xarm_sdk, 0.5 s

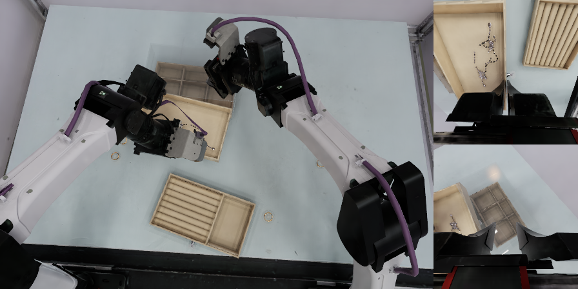R 509 26 123, 51 70 -50, 82 -58 2, 50. L 327 136 93, -2 -38 -92, -98 19 -6, 4. Camera 147 1 753, 28 2 -96, 6 -100 0
right.set_servo_cartesian([508.8, 25.6, 123.3, 177.8, -59.7, 56.7])
right.set_gripper_position(488)
left.set_servo_cartesian([327.1, 136.2, 92.8, -176.4, -22.3, -102.3])
left.set_gripper_position(38)

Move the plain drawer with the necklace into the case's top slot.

right.set_servo_cartesian([501.0, 18.0, 95.5, 180.7, -55.2, 53.5])
right.set_gripper_position(487)
left.set_servo_cartesian([333.2, 137.9, 90.3, -175.7, -21.8, -102.0])
left.set_gripper_position(0)
